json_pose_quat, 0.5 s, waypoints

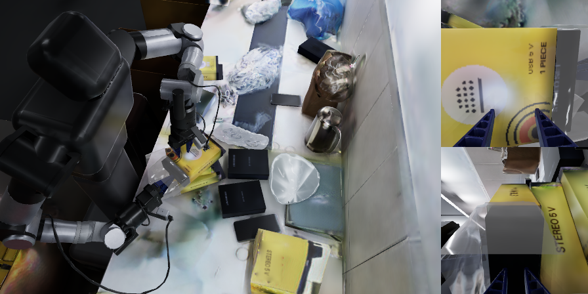R 201 5 139, 54 84 0, 1 0 -100, 18. L 227 94 185, 2 -26 -97, -53 -82 21, 42. Camera 491 -474 1159, -11 54 -84, 98 21 0
{"right": {"position": [0.201, 0.005, 0.139], "rotation": [0.679, -0.678, 0.193, -0.204], "gripper": 0.018}, "left": {"position": [0.227, 0.094, 0.185], "rotation": [0.121, 0.954, -0.271, 0.045], "gripper": 0.042}}

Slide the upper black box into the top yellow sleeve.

{"right": {"position": [0.213, 0.025, 0.139], "rotation": [0.681, -0.676, 0.195, -0.202], "gripper": 0.011}, "left": {"rotation": [0.121, 0.954, -0.272, 0.045]}}
